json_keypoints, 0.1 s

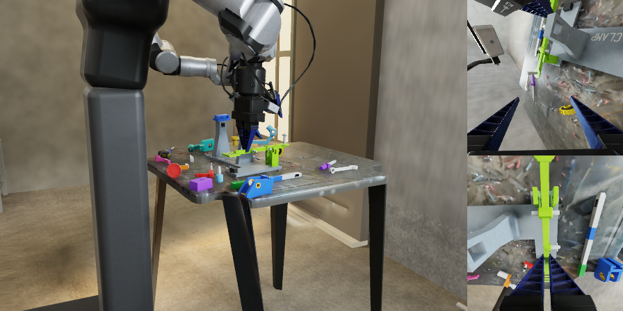R 299 -81 74, 0 0 -100, 20 -98 0, 10. L 442 45 114, 6 -77 -64, -39 57 -72, 103. Camera -218 -1180 325, 39 90 -22, 92 -40 0
{"right": {"points": [299.0, -80.2, 193.8, 295.7, -66.0, 73.7, 301.5, -95.2, 73.8]}, "left": {"points": [434.5, 137.4, 190.2, 418.0, 80.1, 69.1, 466.2, 10.1, 158.5]}}

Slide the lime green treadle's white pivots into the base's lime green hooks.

{"right": {"points": [299.6, -80.0, 189.9, 297.3, -70.8, 69.8, 301.2, -90.4, 69.9]}, "left": {"points": [430.4, 136.6, 184.2, 411.7, 76.5, 64.8, 463.6, 9.2, 154.3]}}
